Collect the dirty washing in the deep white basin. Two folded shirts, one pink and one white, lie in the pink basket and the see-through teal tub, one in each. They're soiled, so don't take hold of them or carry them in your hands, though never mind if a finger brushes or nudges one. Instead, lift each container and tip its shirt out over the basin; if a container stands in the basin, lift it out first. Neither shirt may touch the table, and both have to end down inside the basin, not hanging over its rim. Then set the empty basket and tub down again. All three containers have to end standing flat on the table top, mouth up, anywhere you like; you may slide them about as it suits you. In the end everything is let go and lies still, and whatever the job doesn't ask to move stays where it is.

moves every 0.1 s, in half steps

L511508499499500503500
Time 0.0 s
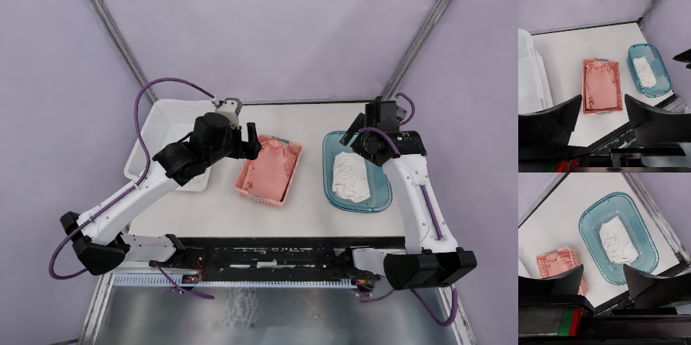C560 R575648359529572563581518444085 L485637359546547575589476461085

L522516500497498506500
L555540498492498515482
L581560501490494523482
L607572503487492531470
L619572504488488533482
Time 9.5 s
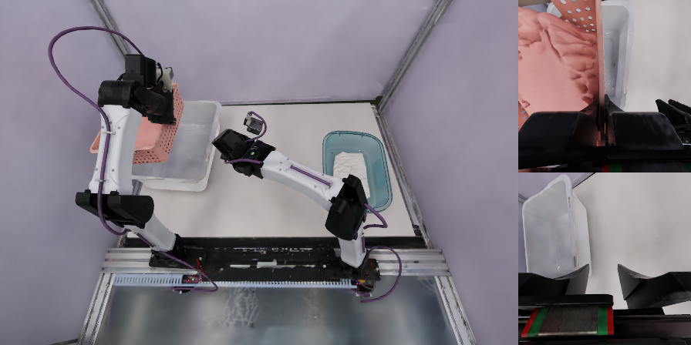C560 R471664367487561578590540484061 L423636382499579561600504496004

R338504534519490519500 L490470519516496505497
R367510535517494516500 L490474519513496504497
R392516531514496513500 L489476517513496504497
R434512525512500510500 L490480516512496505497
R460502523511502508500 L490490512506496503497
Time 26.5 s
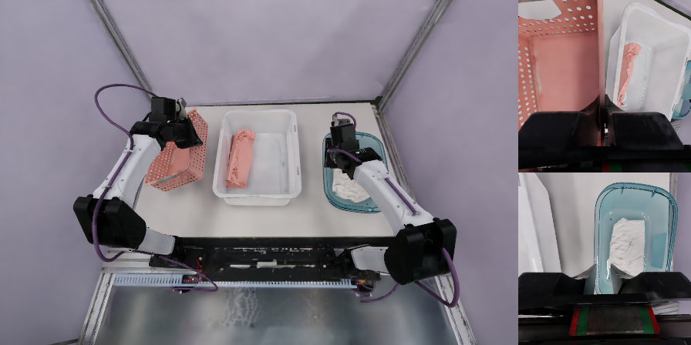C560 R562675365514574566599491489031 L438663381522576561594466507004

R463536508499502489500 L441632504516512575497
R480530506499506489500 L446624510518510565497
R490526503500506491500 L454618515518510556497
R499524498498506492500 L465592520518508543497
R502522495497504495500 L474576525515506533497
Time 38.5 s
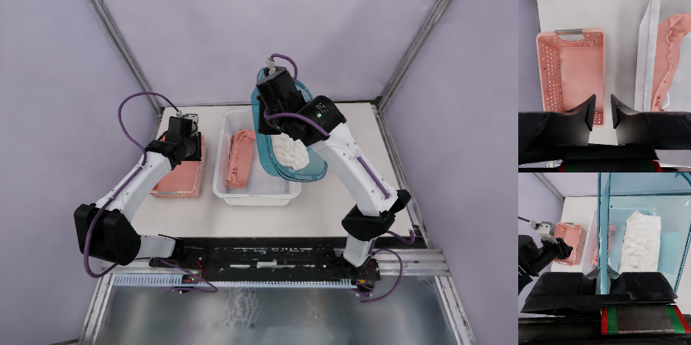C560 R494622364467559574594528519011 L431674375495574567600509498029

R360446498486480582490
R372436510488480590490
R400420516490482598490
R422412518492482603490
R461398516494486607490
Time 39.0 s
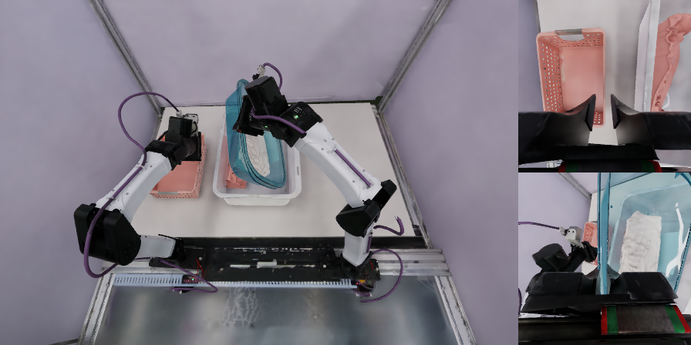C560 R477630369446555564579560515011 L431674375495574567600509498029

R489366506502488612490
R509332495510488619490
R518310491517488624490
R527306486521488624490
R532314483523486623490
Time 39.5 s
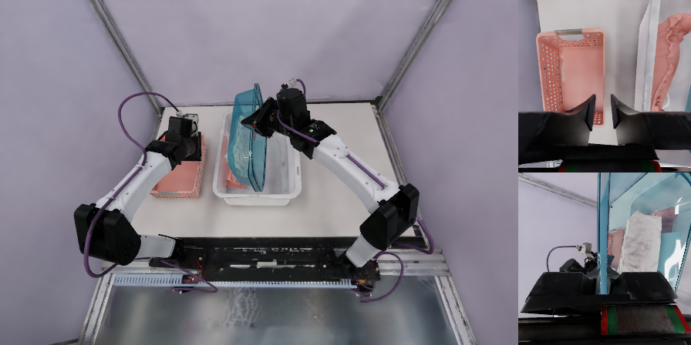C560 R484631376434532568545589502011 L431674375495574567600509498029

R540326477524486620490
R549332472528484619490
R553334463531486617490
R558332456537486616490
R561332448543488613490
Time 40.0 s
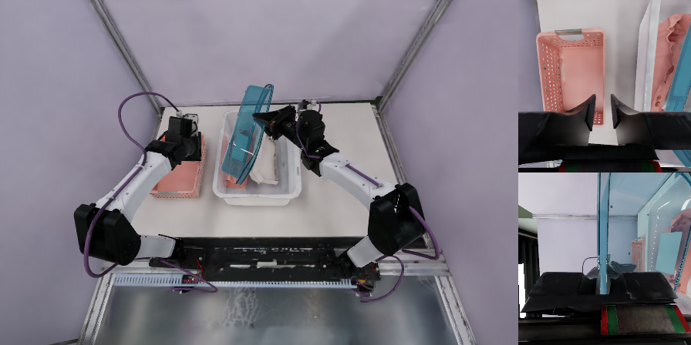C560 R493630382434498575498600501011 L431674375495574567600509498029

R565340444545490609490
R561356444542490598490
R557380450538490586490
R546406458530488568490
R537426463525486552490
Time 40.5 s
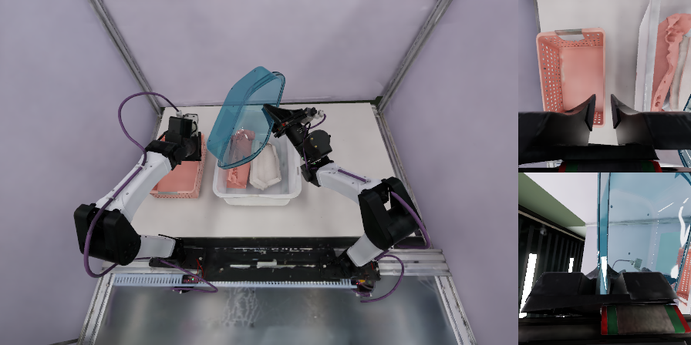C560 R501619380447461575459590517011 L431674375495574567600509498029

R525436462519484537490
R516440462517484529490
R513446464514484522490
R509452466512484519490
R506458468511482517490
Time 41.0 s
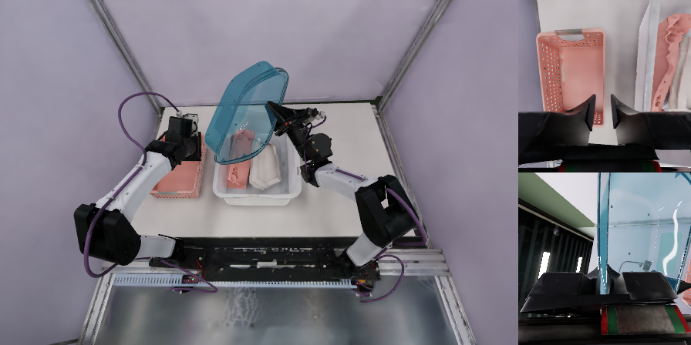C560 R503616379451454574451585520011 L431674375495574567600509498029

R505462470510484515490
R504468473508486512490
R502476481506490508490
R501486488505494504490
R502492495
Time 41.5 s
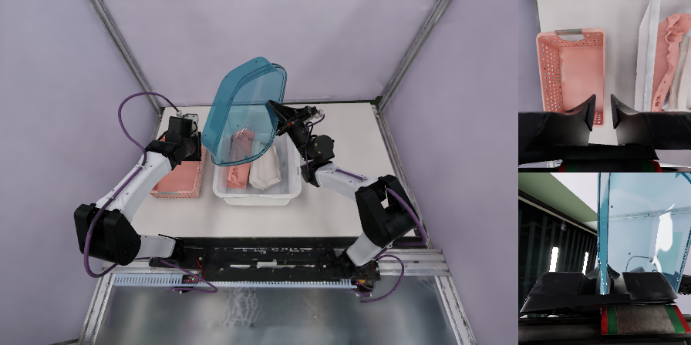C560 R503612375449448568445581520011 L431674375495574567600509498029

R503496501
R502500504
R500500504
R500500504
hold
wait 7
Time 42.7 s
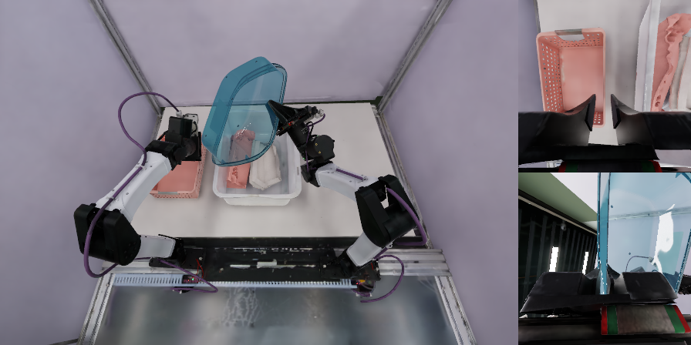C560 R503612376449448568445581520011 L431674375495574567600509498029

hold
R500496500
R499496498
R499496498
R499496498
R505494497500500496490
R510494497497500490490
R525492496493502474490
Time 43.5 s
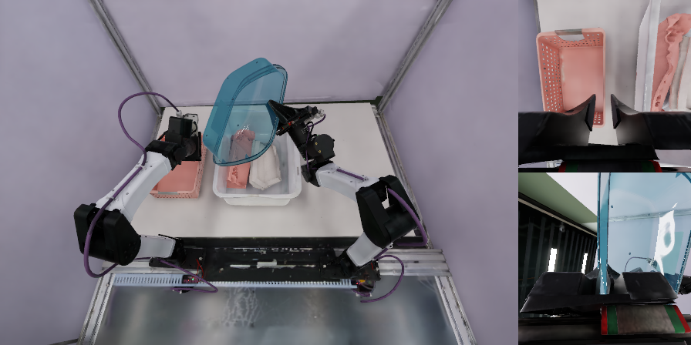C560 R504612377449451570447583519011 L431674375495574567600509498029

R541486492490504460490
R553484486488504446490
R555490485483502437490
R548508489478500428490
R543526496471496423490
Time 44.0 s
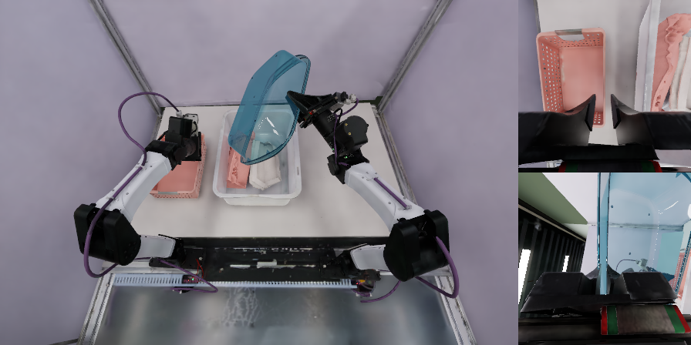C560 R518603375443468576474595520011 L431674375495574567600509498029

R539548498467496418490
R541564497462494418490
R544574493461494416490
R546580485462492418490
R547586482465492419490
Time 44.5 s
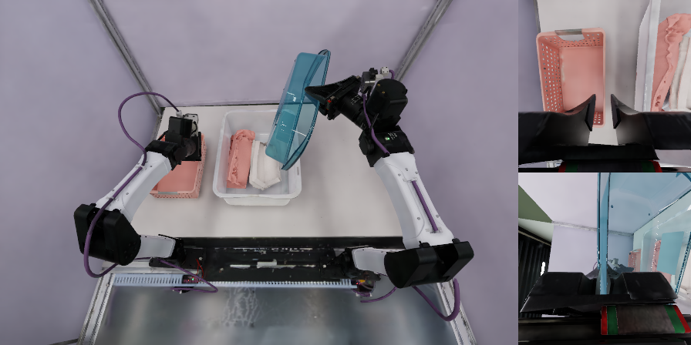C560 R530601375443504582519598509011 L431674375495574567600509498029

R546598485463490420490
R546622492460490419490
R550636492458490418490
R553646489460492419490
R555646485465492419490
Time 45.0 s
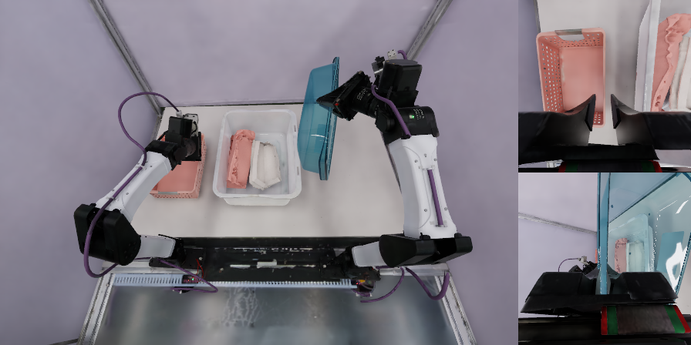C560 R540612374454539580560580496011 L431674375495574567600509498029

R553648484469494419490
R551648485471492418490
R551652489474494419490
R545662490471492418490
R545684490467492418490
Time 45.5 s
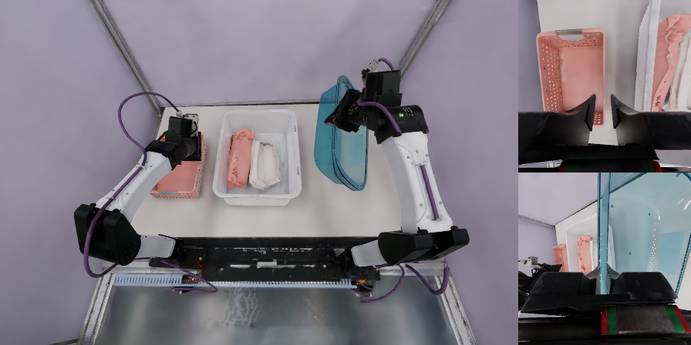C560 R549632372479563575589545488011 L431674375495574567600509498029

R547688487467492418490
R551688489467494418490
R553684493469494419490
R552684496472492420490
R554696499471492418490
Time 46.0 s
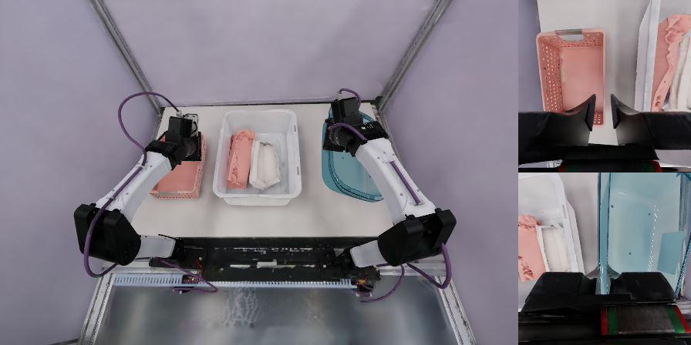C560 R555662370507577564599503486011 L431674375495574567600509498029

R550700497473492426490
R548694493476494431490
R543662491483494446490
R538630491489496456490
R532598492491496466490
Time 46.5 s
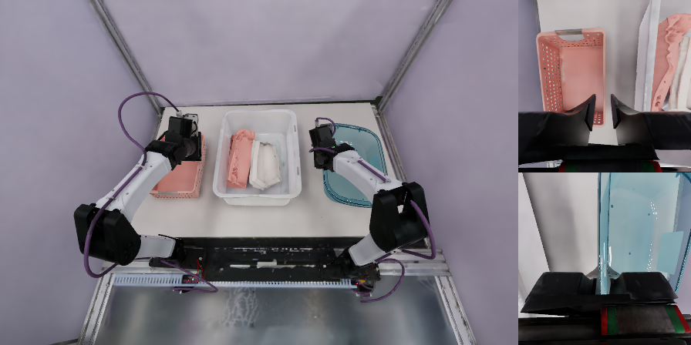C560 R559690371525577559597477489011 L431674375495574567600509498029

R528580488491498473490
R526572480485498476490
R525570474482498478490
R525564467480496479490
R524560460478496480490
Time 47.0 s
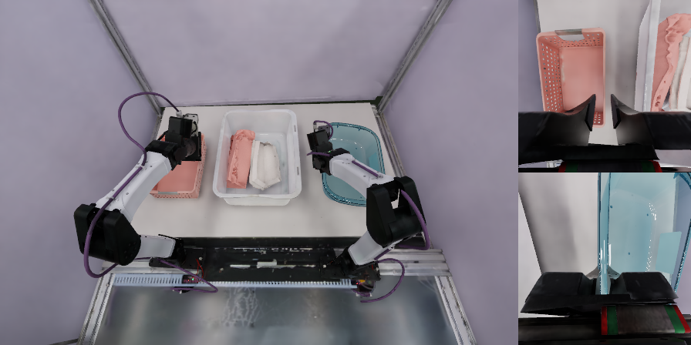C560 R559694374528573562596474488011 L431674375495574567600509498029

R521556458477496482490
R519554459477498482490
R519554459477498485490
R519554459477498485490
R517550460477498485490
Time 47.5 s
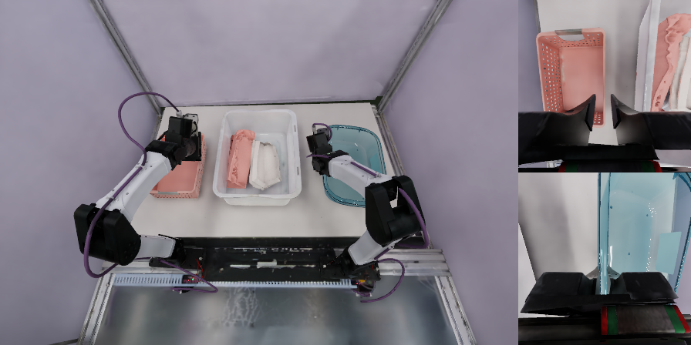C560 R561697373531574560595469489011 L431674375495574567600509498029

R513538469481498490490
R506522477488498495490
R502514481490498498490
R501512484491498500490
R498508488492498502490
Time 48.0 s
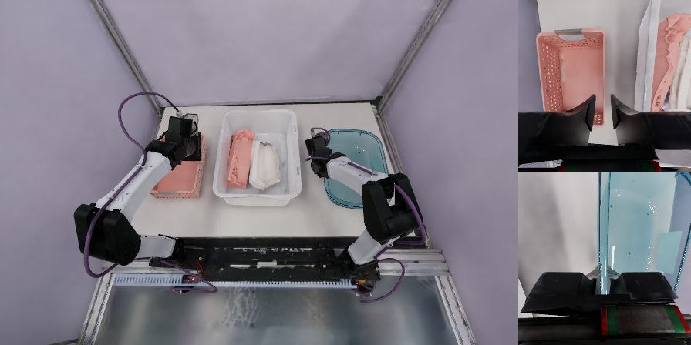C560 R562700371534575557593465491011 L431674375495574567600509498029

R497508490495500503490
R496506493
R495504496
R496504497
R495502498
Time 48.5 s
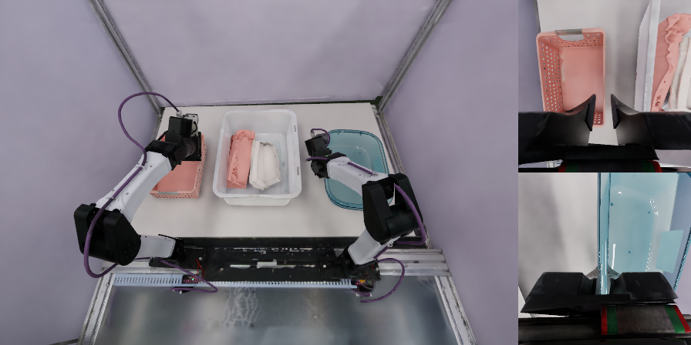C560 R563701369535576555593464492011 L431674375495574567600509498029

R494502501
R494502501
R495502503
R495500503
R495500503
R496500502
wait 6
R499500503501500502514
R499500503501500502510
R499500503500500500519
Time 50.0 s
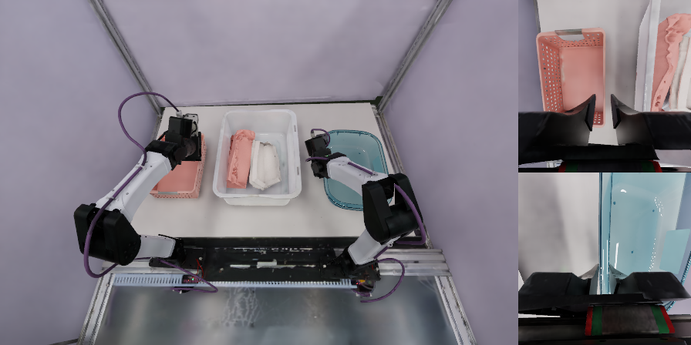C560 R561701369532577555594467492022 L431674375495574567600509498029

R505498502500500496509
R508496503501500493515
R508494503501498493509
R505486502501498493506
R500478500501500493500
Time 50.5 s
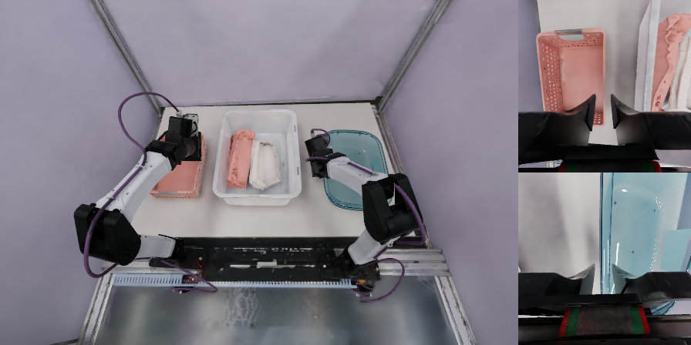C560 R561701369531577555594468492038 L431674375495574567600509498029

R488446495
R477416490
R463380490
R460356487506502499500
R469362480506504499500
